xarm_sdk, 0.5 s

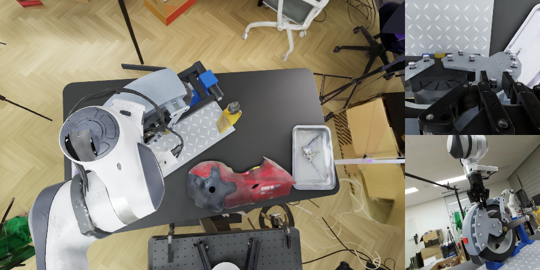R 539 251 320, 7 3 -100, -45 89 0, 26. Camera 461 135 904, 15 -15 -98, -13 -98 13
arm.set_servo_cartesian([539.3, 250.9, 320.0, -179.9, 4.4, -153.3])
arm.set_gripper_position(251)

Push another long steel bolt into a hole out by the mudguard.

arm.set_servo_cartesian([480.9, 246.2, 308.1, -180.0, 4.5, -150.0])
arm.set_gripper_position(250)
